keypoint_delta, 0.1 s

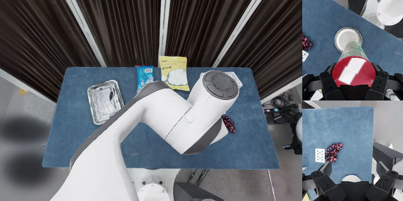R 430 545 100, 0 100 -2, -2 -2 -100, 85. L 125 591 133, 0 100 -2, -88 -1 -48, 64. Camera 857, -2 93 38, 100 2 0

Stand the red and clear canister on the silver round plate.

R500500500500500500500500500 L529527484535500523464499486
